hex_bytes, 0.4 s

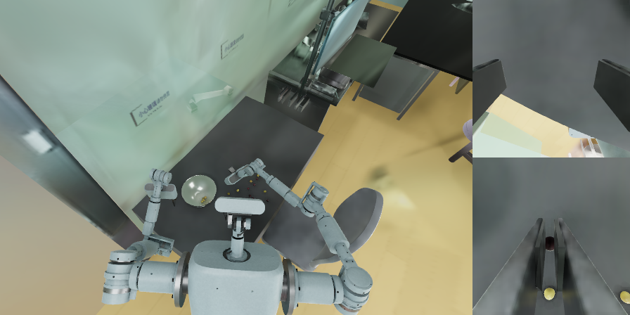R 3 1375 786, -32 87 37, 76 0 64, 7. L -364 1334 591, 0 100 -4, 100 0 -5, 88. Camera 1444, 2 83 56, 100 -3 0

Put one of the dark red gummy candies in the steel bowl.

8F838A54F8DB8756BAFFF800800800800800800035
